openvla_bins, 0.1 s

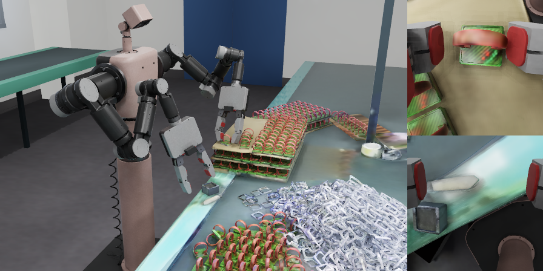R -17 186 1771, 33 88 34, -78 46 -43, 106. L 113 26 2141, -15 99 -6, -78 -8 62, 59. Camera 898, 0 -94 -34

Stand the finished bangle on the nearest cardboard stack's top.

128 128 128 128 128 128 254 129 125 128 128 128 128 152
